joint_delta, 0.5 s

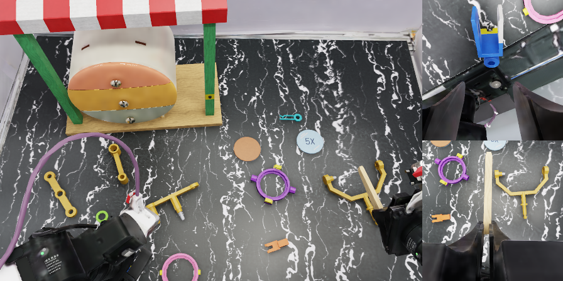R joints 0 31 52 -58 -11 -6, 174 -277 235, 80 18 -57, 21 -98 0, 8. L joints -56 53 45 -70 -5 -23, 73 193 107, 21 -14 -97, -53 -85 1, 57. Camera -7 10 853, 44 1 -90, 3 -100 0

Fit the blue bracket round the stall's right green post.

R500500500500500500492 L488507489543468467501
